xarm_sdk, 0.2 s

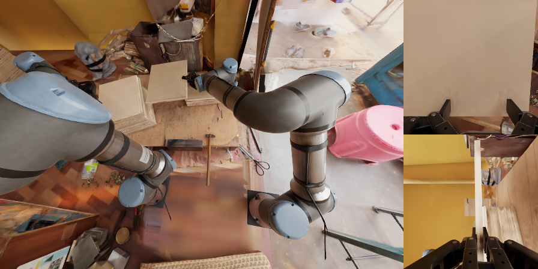R 661 214 207, 17 98 0, -1 0 -100, 12. L 385 667 202, 1 0 -100, -91 -42 -1, 88. Camera 72 -21 765, 37 12 -92, 14 -99 -7
right.set_servo_cartesian([661.0, 213.9, 206.6, -90.1, 0.3, -10.0])
right.set_gripper_position(121)
left.set_servo_cartesian([385.4, 666.7, 201.6, -179.6, 0.0, -65.3])
left.set_gripper_position(850)

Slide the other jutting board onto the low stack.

right.set_servo_cartesian([656.7, 200.7, 206.8, -90.1, 0.3, -15.6])
right.set_gripper_position(2)
left.set_servo_cartesian([399.1, 647.4, 201.8, -179.7, 0.0, -65.3])
